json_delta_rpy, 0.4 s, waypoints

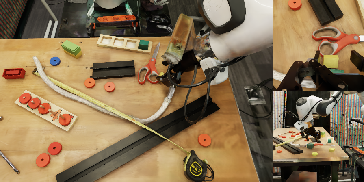R 560 217 45, -23 -54 -81, -93 37 2, 60. Camera 892 125 541, -46 1 -89, 3 100 -1

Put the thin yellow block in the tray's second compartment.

{"arm": {"position": {"x": 8.4, "y": 5.8, "z": -16.9}, "rotation": {"roll": -3.1, "pitch": -0.3, "yaw": -1.3}}}
